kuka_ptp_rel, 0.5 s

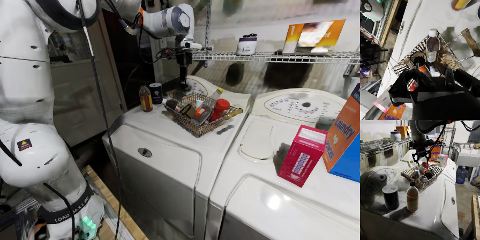R joints 1 15 3 -90 -7 94 60, 588 17 192, -20 -10 -97, 78 58 -22, 63. Camera 44 -447 423, 63 58 -51, 66 -75 -4

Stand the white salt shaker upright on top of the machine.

PTP_REL {A1 -0.56, A2 10.10, A3 -2.09, A4 11.81, A5 -0.21, A6 -1.92, A7 -0.50}
GRIP(59.4)
